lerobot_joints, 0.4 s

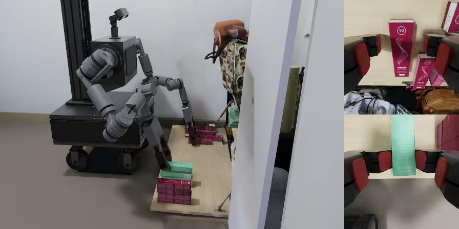R joints 133 -63 16 119 -152 97 79, 344 -284 117, 36 0 -93, -1 -100 0, 18. L joints -105 -83 145 -93 -5 88 125, 474 275 29, 25 1 -97, 4 100 2, 106. Camera 516 -1777 973, -10 93 -34, 99 10 0
{"right_j1.pos": 132.9, "right_j2.pos": -63.2, "right_j3.pos": 15.6, "right_j4.pos": 118.7, "right_j5.pos": -151.6, "right_j6.pos": 97.2, "right_j7.pos": 78.5, "right_grip.pos": 17, "left_j1.pos": -105.0, "left_j2.pos": -82.7, "left_j3.pos": 144.6, "left_j4.pos": -93.0, "left_j5.pos": -4.6, "left_j6.pos": 87.6, "left_j7.pos": 124.6, "left_grip.pos": 100}

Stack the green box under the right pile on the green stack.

{"right_j1.pos": 134.7, "right_j2.pos": -62.3, "right_j3.pos": 12.9, "right_j4.pos": 119.1, "right_j5.pos": -151.2, "right_j6.pos": 96.0, "right_j7.pos": 80.9, "right_grip.pos": 85, "left_j1.pos": -104.9, "left_j2.pos": -82.6, "left_j3.pos": 144.5, "left_j4.pos": -92.6, "left_j5.pos": -4.6, "left_j6.pos": 86.9, "left_j7.pos": 124.8, "left_grip.pos": 13}
